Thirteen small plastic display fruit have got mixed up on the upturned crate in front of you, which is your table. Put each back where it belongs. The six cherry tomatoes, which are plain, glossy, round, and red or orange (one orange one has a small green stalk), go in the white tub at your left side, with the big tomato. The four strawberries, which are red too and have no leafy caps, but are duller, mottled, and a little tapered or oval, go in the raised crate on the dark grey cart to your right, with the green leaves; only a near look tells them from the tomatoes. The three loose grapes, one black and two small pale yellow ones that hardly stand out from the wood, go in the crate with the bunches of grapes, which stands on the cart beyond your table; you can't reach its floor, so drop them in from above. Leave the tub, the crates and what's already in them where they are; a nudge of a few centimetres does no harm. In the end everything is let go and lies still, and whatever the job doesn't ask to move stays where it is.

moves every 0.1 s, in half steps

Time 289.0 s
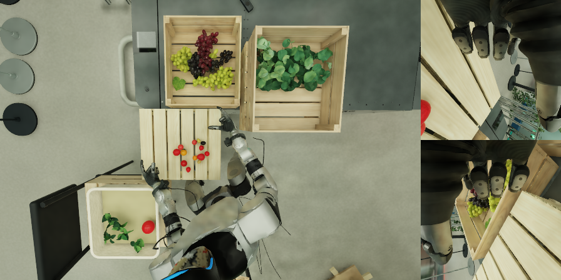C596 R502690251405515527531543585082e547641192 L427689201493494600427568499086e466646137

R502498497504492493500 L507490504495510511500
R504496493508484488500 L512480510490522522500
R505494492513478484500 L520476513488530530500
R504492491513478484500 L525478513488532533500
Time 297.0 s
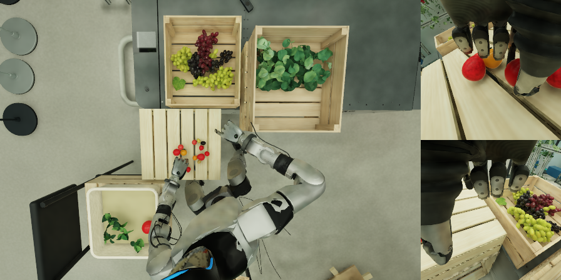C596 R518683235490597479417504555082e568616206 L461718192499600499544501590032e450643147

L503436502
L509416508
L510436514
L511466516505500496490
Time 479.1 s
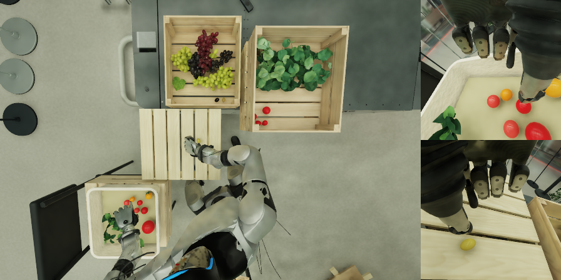C596 R479707222510599498401510513031e527636219 L409683147492597478451515586046e429601129

R527548520
R525552521
R517550518
R511544509
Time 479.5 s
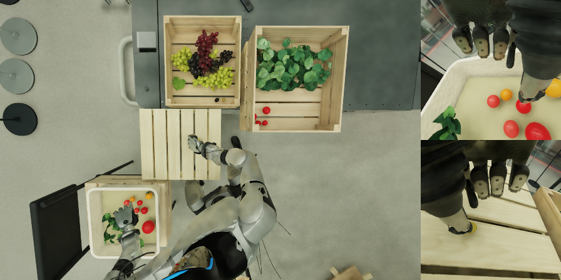C596 R481715223510600498401510512031e524639214 L409683147492597478451515586046e429601129

R511536512
R511528512
R508520510
R509514508
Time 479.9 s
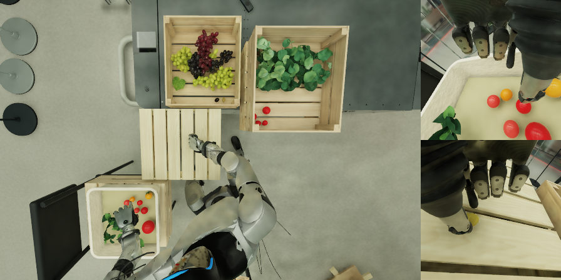C596 R482720224510599498401510513031e520641209 L409683147492597478451515586046e429601129

R508510505499504497493
R507508504499502497493
R507506504498502499471
R508504505500502500473
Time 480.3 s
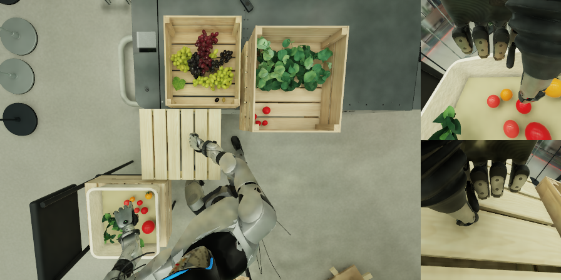C596 R483721225511599498402511513004e518641207 L409683147492597478451515586046e429601129

R503502502
R503502502
R504502505
hold
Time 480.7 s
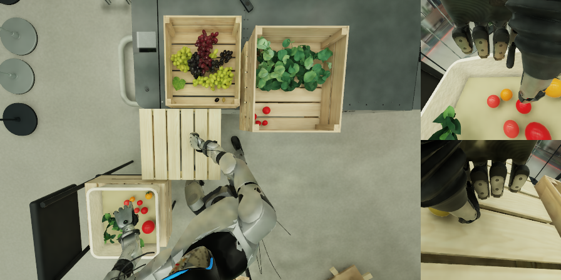C596 R483721225511599498402511514000e519641208 L409683147492597478451515586046e429601129

R503484499
R500464500
R490434493
R480416487
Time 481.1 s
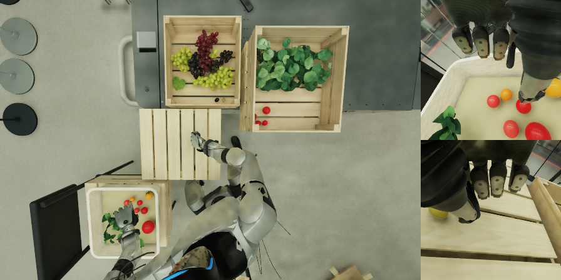C596 R485716227513599498402513516000e525638215 L409683147492597478451515586046e429601129

R480438483498496503500
R479468484498496506500
R487490494
R492494502
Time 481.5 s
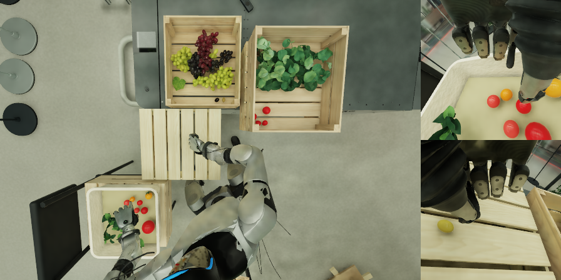C596 R483709224512599497402512514000e529635219 L409683147492597478451515586046e429601129

R492496502
R493496503
R495496504
R496498502
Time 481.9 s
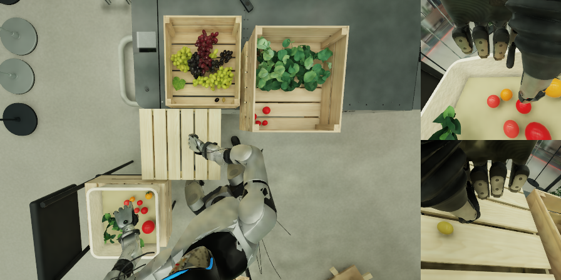C596 R483709224511599497402511514000e529635219 L409683147492597478451515586046e429601129

hold
hold
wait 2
R494488487493508507538
R491474473486516515538
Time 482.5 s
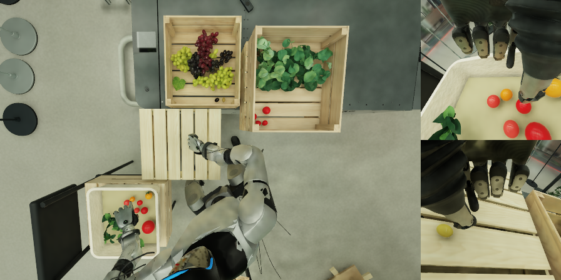C596 R482708223508600496402508516024e530635219 L409683147492597478451515586046e429601129

R489476469486518515521
R492486476488516511500
R495496482493512507500
R497496482493510507500
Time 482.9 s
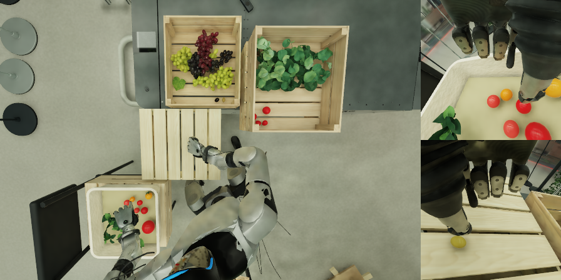C596 R481705219500599489403503524034e532636218 L409683147492597478451515586046e429601129

R497496482493510507500
R497496482491508506500
R498498489495506504500
R497500493
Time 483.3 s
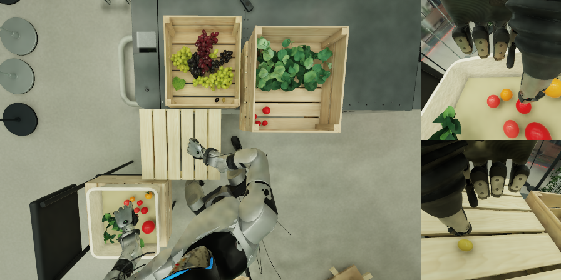C596 R480705217497599487404500528034e533637216 L409683147492597478451515586046e429601129

R500500496
R502502497
R503502495
R503502495
hold
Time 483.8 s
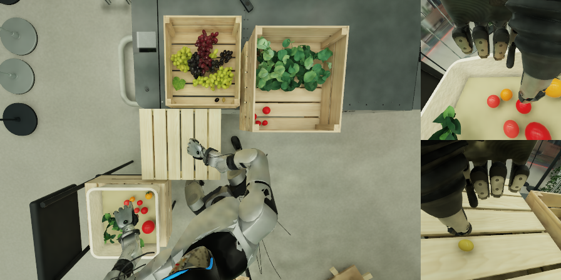C596 R481705217496599486404500528034e533637216 L409683147492597478451515586046e429601129

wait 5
R507518500
R512536500
R515552503
R515556507
